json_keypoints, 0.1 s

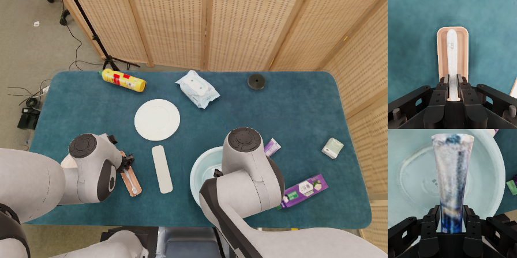R 238 -134 127, -17 -8 -98, -21 -97 12, 35. L 294 286 40, 1 1 -100, 54 -84 0, 11. Camera 148 -10 871, 37 3 -93, 4 -100 -1
{"right": {"points": [258.9, -123.7, 244.7, 243.9, -107.0, 123.7, 232.1, -160.4, 130.3]}, "left": {"points": [293.0, 284.4, 159.6, 302.7, 272.5, 39.6, 285.7, 298.8, 39.7]}}

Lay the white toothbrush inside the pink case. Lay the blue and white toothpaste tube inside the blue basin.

{"right": {"points": [259.1, -123.6, 244.7, 240.2, -123.9, 125.8, 235.9, -143.5, 128.2]}, "left": {"points": [294.9, 284.3, 151.7, 300.2, 276.3, 31.7, 289.3, 293.2, 31.8]}}
